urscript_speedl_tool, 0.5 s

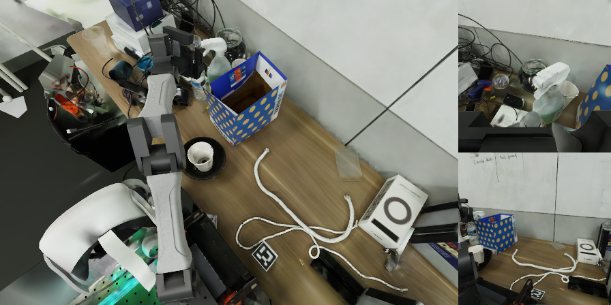R -124 590 614, 43 38 82, 89 -2 -46, 57. Camera 784, 0 91 41, 100 0 0

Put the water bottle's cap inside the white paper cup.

speedl(in_tool([0.019, -0.007, 0.016, 0.00, 0.19, 0.01]), a=5)
rq_move(61)
